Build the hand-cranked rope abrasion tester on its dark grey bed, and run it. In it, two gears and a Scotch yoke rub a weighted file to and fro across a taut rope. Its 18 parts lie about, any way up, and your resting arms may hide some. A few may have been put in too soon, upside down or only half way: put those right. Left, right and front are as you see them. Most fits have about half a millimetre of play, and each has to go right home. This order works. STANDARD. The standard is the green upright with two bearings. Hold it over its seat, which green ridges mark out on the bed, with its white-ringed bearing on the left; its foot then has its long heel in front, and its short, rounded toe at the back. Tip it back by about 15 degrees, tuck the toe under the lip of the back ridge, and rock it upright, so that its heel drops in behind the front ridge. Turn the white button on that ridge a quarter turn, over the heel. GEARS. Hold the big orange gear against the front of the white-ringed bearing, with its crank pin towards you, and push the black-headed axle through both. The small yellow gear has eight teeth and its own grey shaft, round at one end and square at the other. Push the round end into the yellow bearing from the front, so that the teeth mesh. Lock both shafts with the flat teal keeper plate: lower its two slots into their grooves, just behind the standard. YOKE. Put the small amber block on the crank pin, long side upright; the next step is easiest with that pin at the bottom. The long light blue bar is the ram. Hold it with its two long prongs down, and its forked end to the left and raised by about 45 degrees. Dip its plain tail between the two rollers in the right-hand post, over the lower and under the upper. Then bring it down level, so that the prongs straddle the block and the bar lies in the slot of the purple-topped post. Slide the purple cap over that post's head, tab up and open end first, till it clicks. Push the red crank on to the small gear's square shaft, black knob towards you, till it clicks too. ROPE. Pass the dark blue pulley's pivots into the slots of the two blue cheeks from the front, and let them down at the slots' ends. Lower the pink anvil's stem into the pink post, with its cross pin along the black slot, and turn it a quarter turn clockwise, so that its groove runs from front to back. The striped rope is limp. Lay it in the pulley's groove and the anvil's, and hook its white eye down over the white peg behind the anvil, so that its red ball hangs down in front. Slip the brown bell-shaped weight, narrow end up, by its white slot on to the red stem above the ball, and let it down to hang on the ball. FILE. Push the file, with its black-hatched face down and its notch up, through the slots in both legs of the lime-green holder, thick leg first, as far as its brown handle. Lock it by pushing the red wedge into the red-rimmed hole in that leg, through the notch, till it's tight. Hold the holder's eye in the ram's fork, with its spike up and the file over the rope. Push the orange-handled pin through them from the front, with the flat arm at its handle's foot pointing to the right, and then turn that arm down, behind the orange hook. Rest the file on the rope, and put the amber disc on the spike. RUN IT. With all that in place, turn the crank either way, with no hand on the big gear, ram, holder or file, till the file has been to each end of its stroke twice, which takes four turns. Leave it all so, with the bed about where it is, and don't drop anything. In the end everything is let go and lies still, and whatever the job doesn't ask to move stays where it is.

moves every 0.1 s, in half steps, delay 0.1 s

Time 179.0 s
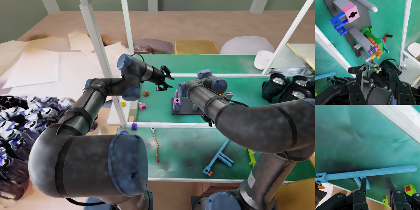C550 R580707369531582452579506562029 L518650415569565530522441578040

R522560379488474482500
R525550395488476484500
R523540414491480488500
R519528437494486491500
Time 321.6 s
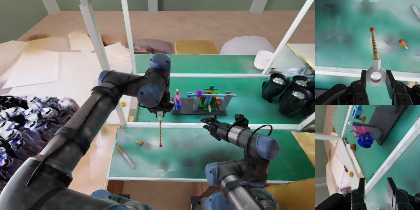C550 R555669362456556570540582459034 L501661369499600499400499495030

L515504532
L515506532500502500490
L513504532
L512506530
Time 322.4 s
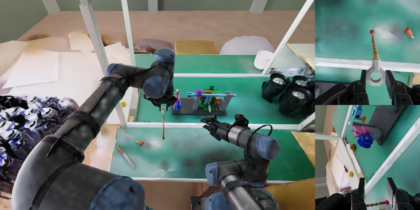C550 R555669362456556570540582459034 L506662379500600499400499496030

L516502529
L516504529
L516504529500502500490
L516504527
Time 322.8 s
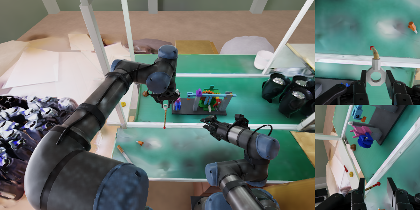C550 R555669362456556570540582459034 L509662385499600499400499497030

L518502529
L516502527
L518502527500502498490
L516502527
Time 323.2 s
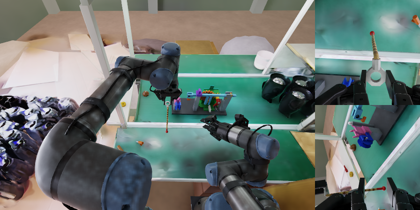C550 R555669362456556570540582459034 L512662390500600499400500498030

L520500528
L518500529
L520500526
L518502527498502500490
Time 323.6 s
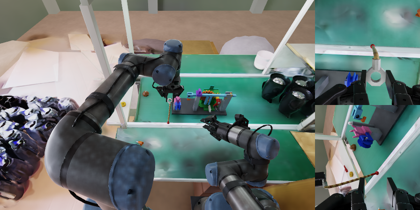C550 R555669362456556570540582459034 L515661395500600499400500498030

L520500526
L517500525
L519500525
L519500525
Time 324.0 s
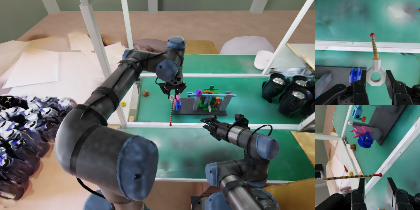C550 R555669362456556570540582459034 L518660400500600499400500499030

L522498526500502500490
L520496526
L520498526
L520498526
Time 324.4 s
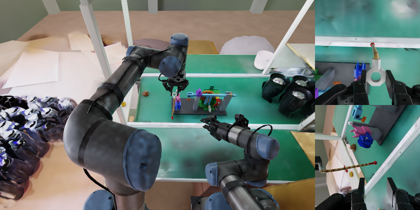C550 R555669362456556570540582459034 L522659404500600499400500500030

L519498525498502500490
L517498523
L519502523
L521506522
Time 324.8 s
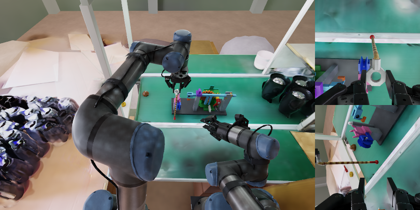C550 R555669362456556570540582459034 L525658408500600499400500501030

L523506524500502500490
L519506523
L516514519
L514524518
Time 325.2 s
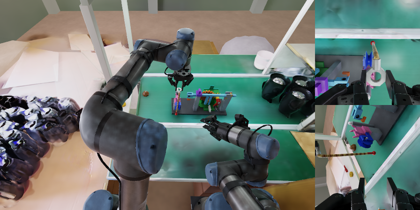C550 R555669362456556570540582459034 L529659412500600499400500502030

L516530517
L511522512
L506524507
L503530504
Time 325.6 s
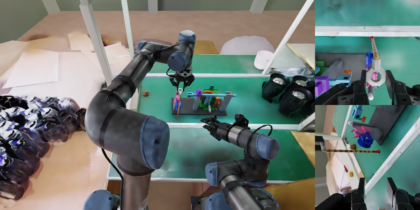C550 R555669362456556570540582459034 L530663414500600500400500502030

L502540502
L502534502
L501530504
L500530510
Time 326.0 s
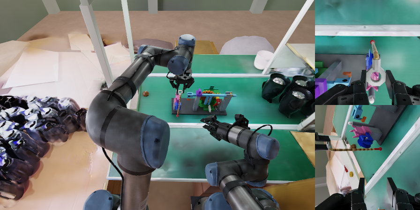C550 R555669362456556570540582459034 L531667415500600500400500502030

L500536512
L499536515
L498530519
L497522525
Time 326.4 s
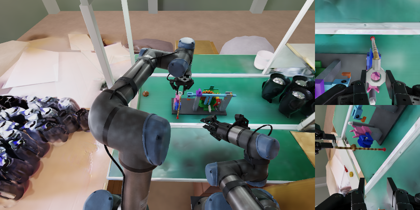C550 R555669362456556570540582459034 L531672417500600499400500502030

L498516531
L499514533
L498516531
L498516531
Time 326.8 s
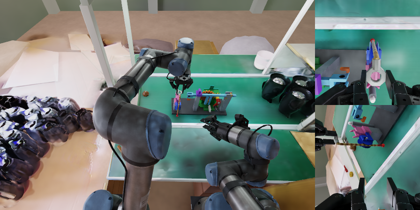C550 R555669362456556570540582459034 L531674423500600499400500502030

L498516531
L498516531
L498514521
L498512519
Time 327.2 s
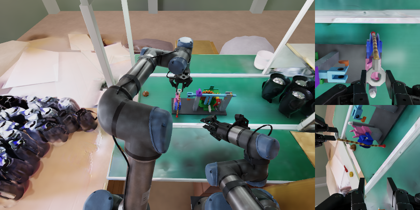C550 R555669362456556570540582459034 L531676427500600499400500502030

L499512516
L498514519
L498514519
L498512519
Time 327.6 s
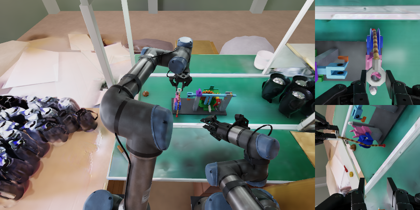C550 R555669362456556570540582459034 L531677430500600499400500502030

L498512519
L499512515
L497512513
L498510511
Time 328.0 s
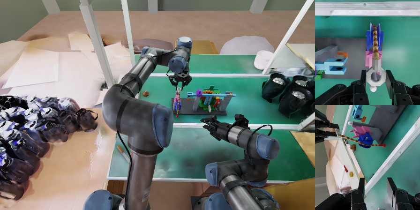C550 R555669362456556570540582459034 L532678433500600499400500502030

L496510511
L498510511
L498510511
L498510509
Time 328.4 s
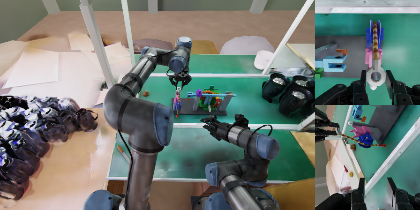C550 R555669362456556570540582459034 L532679434500600499400500502030

L498508509
L497508507
L497508507
L497508507
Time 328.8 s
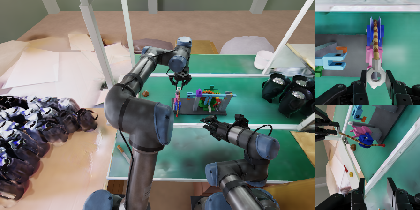C550 R555669362456556570540582459034 L532679435500600499400500502030

L497508507
L497508507
L497508507
L498508509
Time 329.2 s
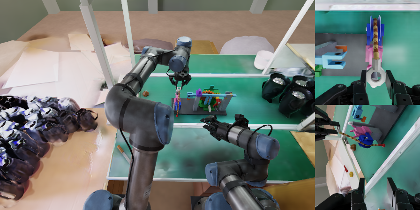C550 R555669362456556570540582459034 L532680436500600499400500502030

L497508507
L497510507
L497508507
L497508507
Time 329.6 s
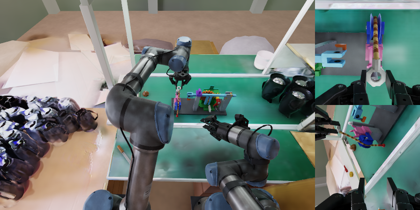C550 R555669362456556570540582459034 L532680437500600499400500502030

L497508505
L496508503
L496506503
L496504503
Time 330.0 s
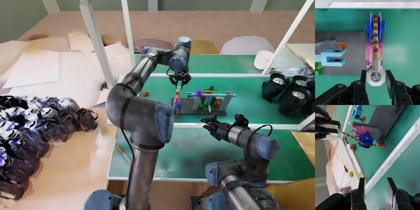C550 R555669362456556570540582459034 L532680438500600499400500502030

L498504502
L498504500
hold
L500508510498502500490
L501512522
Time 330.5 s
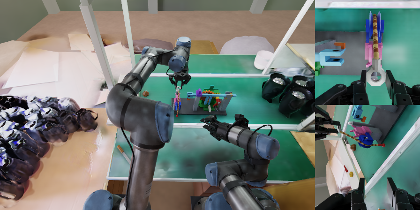C550 R555669362456556570540582459034 L531681438500600499400500502030

L500510520
L500510518
L502510518
L502510518
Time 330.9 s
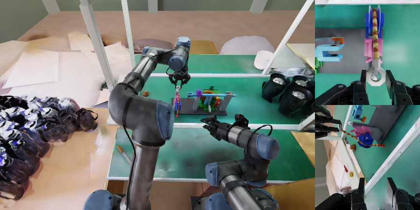C550 R555669362456556570540582459034 L531683442500600498400500503030

L501512514
L500514512
L501516514
L500514512
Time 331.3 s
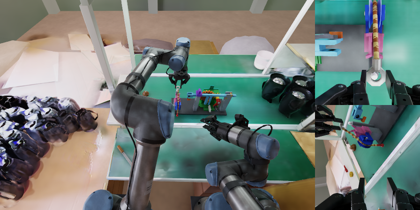C550 R555669362456556570540582459034 L532686445500600498400500503030

L500512512
L500512512
L502510512
L502510508
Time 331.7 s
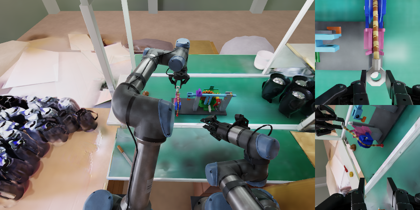C550 R555669362456556570540582459034 L532688446500600498400500503030

L502508508
L499510506
L499510506
L501508506
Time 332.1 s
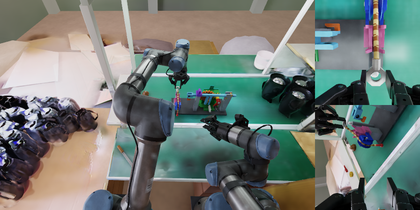C550 R555669362456556570540582459034 L532689448500600498400500503030

L501508506
L501506504
L501504504
L500504502
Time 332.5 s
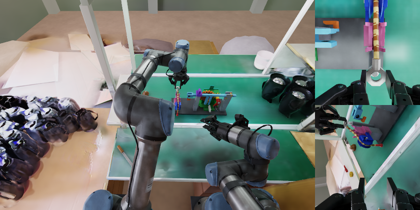C550 R555669362456556570540582459034 L532690448500600498400500503030

L500506502
L500506502
L500508502
L500508502
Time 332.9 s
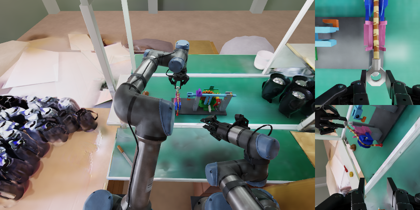C550 R555669362456556570540582459034 L532691449500600498400500503030

L500508502
L500508502
L500506502
L500506502
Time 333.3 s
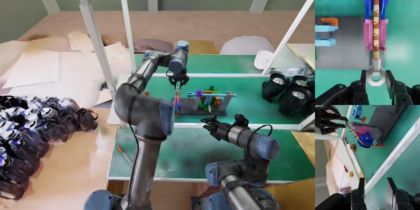C550 R555669362456556570540582459034 L532692449500600498400500503030

L500506502
L500506502
hold
hold
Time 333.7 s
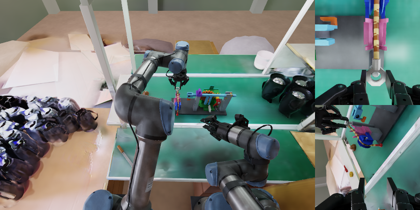C550 R555669362456556570540582459034 L532693449500600498400500503030

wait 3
L500504500
L500506500
L500508500
L500506500
L500506500
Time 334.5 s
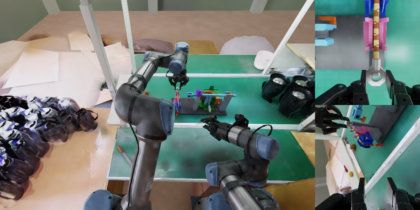C550 R555669362456556570540582459034 L532694449500600498400500503030

hold
L502504500
L502504500
L502506500
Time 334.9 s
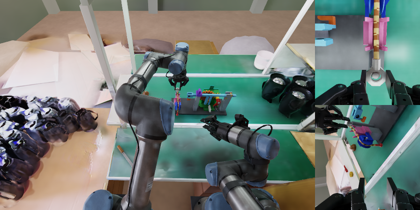C550 R555669362456556570540582459034 L532695450500600498400500503030

L500506500
L500506500
L500506500
L500504500
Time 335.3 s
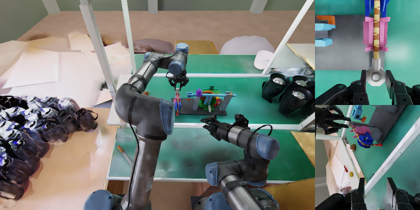C550 R555669362456556570540582459034 L532696449500600498400500503030

L500504500
L500506500
L500506500
L500506500
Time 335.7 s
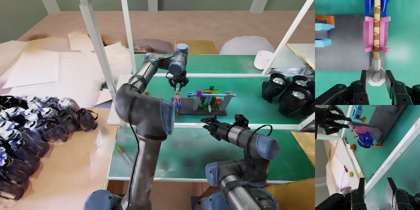C550 R555669362456556570540582459034 L532697449500600498400500503030

L500506500
L500506500
L500504500
hold
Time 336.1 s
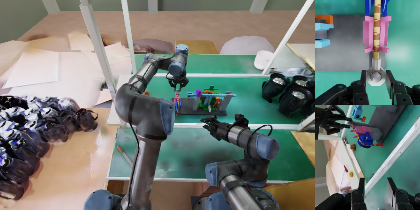C550 R555669362456556570540582459034 L532697449500600498400500503030

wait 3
L500500498
L499500496
L502500498502500498522
L502500498502500500522
L502500498500500500522
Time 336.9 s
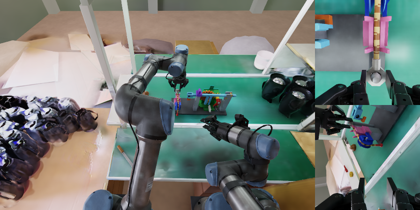C550 R555669362456556570540582459034 L532698449500600499400500502043

L500496500500500500515
L502496500
hold
hold
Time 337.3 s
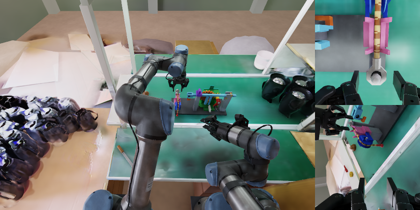C550 R555669362456556570540582459034 L532698449501600499400501503052

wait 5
L500480500
L500462500
L498434500
L498420502
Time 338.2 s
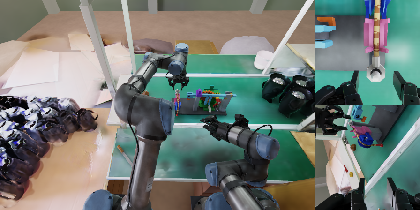C550 R555669362456556570540582459034 L532691449501600498400501503052

L498442502
L500474502
hold
hold
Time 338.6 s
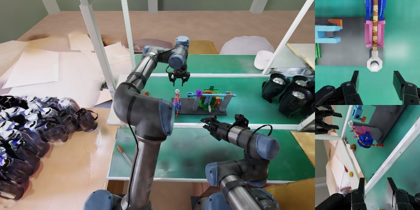C550 R555669362456556570540582459034 L532685449501600499400501503052

L468512515504498501500
L394536542513492505500
L327558561520488508500
L335554549520488508500
L411530523511494504500
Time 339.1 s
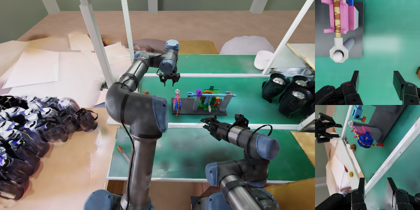C550 R555669362456556570540582459034 L508694457497600508400497497052

L477508505
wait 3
L499504504500500502500
L494514509505496503500
L486528519509492506500
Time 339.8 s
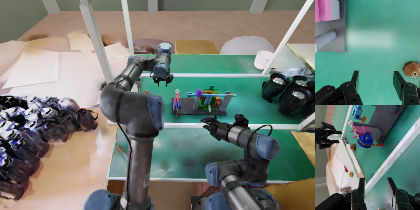C550 R555669362456556570540582459034 L505694459495599511400496495052

L479544527516488507500
L472554534520486510500
L467562536525484511500
L462566534527480513500
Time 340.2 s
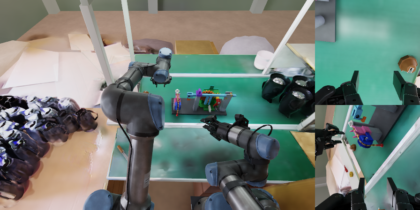C550 R555669362456556570540582459034 L499703466487596525402491484052

L457564529531478512500
L454562524533476511500
L450556515535476511500
L450550506535474509500
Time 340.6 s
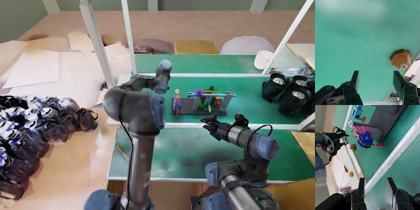C550 R555669362456556570540582459034 L490713470476587542406489468052

L451542498534474507500
L453534491534476505500
L458528484529478504500
L461522480527480503500
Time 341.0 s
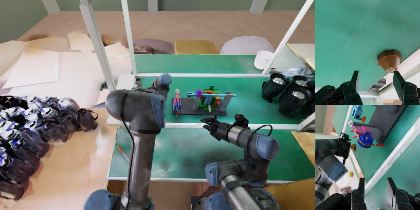C550 R555669362456556570540582459034 L482718469466576555412495452052

L467518480521482502500
L476514481517488503500
L485510487511492502500
L494508491
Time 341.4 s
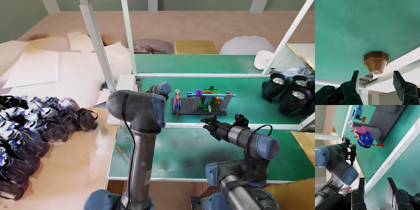C550 R555669362456556570540582459034 L478719466461570560416499446052

L499508496
L502508498
L502506498
hold
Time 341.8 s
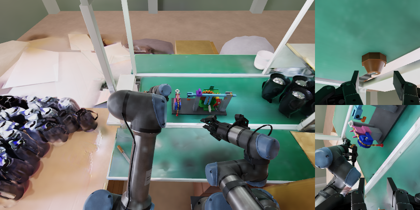C550 R555669362456556570540582459034 L478720466461570560416499445052

hold
hold
L495510507500500500520
L491518514500500500520
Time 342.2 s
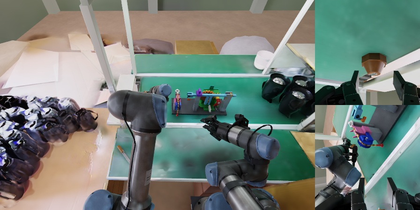C550 R555669362456556570540582459034 L478720466460570560416499445053

L488524521500502498519
L486522521500502498506
L486524521
L486522519
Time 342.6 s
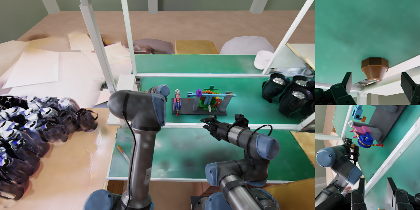C550 R555669362456556570540582459034 L476725469462570560416500446072

L486520519
L486520521
L486522523
L486524523
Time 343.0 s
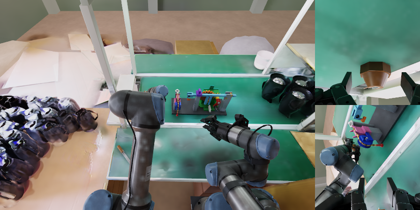C550 R555669362456556570540582459034 L474729472462570560416500446072

L489518517
L492508510500500500460
L497500505500500500460
L496498503500500500460
